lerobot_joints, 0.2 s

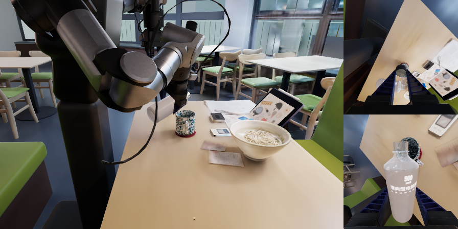R joints -45 -37 37 -116 -73 92 -64, 263 -15 160, -11 46 -88, 63 -65 -42, 66. L joints -77 94 -52 -148 105 82 -112, 209 208 280, 0 0 -100, 82 57 0, 30. Camera 254 -821 468, 2 92 -39, 100 -3 0
{"right_j1.pos": -45.3, "right_j2.pos": -36.9, "right_j3.pos": 37.4, "right_j4.pos": -115.6, "right_j5.pos": -73.1, "right_j6.pos": 91.7, "right_j7.pos": -64.0, "right_grip.pos": 64, "left_j1.pos": -76.9, "left_j2.pos": 93.8, "left_j3.pos": -52.4, "left_j4.pos": -147.8, "left_j5.pos": 104.6, "left_j6.pos": 81.8, "left_j7.pos": -112.2, "left_grip.pos": 29}

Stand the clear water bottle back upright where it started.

{"right_j1.pos": -51.9, "right_j2.pos": -32.4, "right_j3.pos": 39.6, "right_j4.pos": -104.1, "right_j5.pos": -79.6, "right_j6.pos": 97.5, "right_j7.pos": -64.2, "right_grip.pos": 25, "left_j1.pos": -76.9, "left_j2.pos": 93.8, "left_j3.pos": -52.4, "left_j4.pos": -147.8, "left_j5.pos": 104.6, "left_j6.pos": 81.8, "left_j7.pos": -112.2, "left_grip.pos": 0}
